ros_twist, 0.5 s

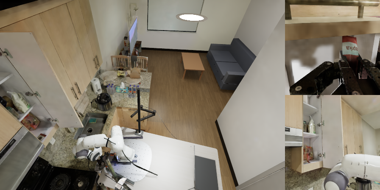R 299 74 -35, -3 31 -95, -10 95 31, 17. Camera -386 570 1858, 17 -70 -69, -97 -23 0

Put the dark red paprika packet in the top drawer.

twist: {linear: {x: 0.000, y: 0.001, z: -0.050}, angular: {x: 0.01, y: -0.02, z: 0.00}}
gripper: {position: 0.004}
